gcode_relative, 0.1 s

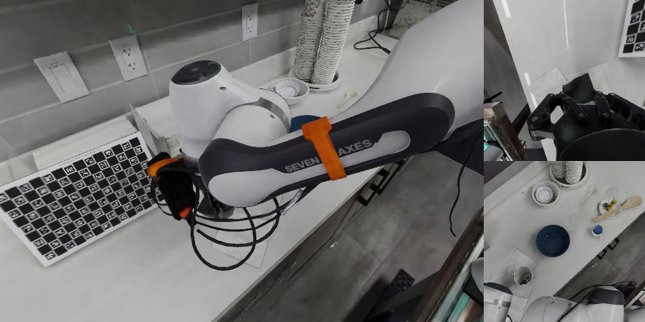R 545 457 65, -1 1 -100, 100 -9 -1, 55. Camera 268 600 567, 52 -42 -74, -63 -78 0

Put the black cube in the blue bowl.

G91 G1 X0.7 Y-9.9 Z15.5 A0.0 B0.0 C0.0 S15.8
